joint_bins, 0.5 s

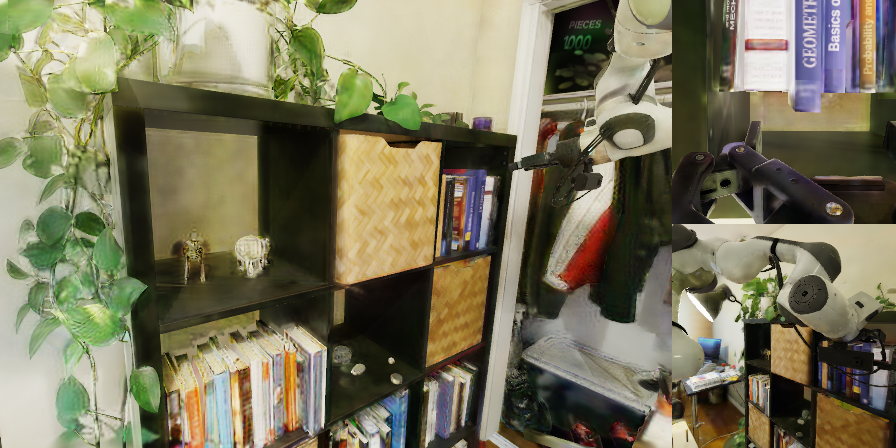R joints -112 -33 63 -141 118 114 -116, 524 -319 -106, 95 -1 -31, 1 100 0, 88. Camera 79 696 -103, 77 -61 -19, -62 -79 3

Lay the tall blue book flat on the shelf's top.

98 142 174 152 153 141 116 214
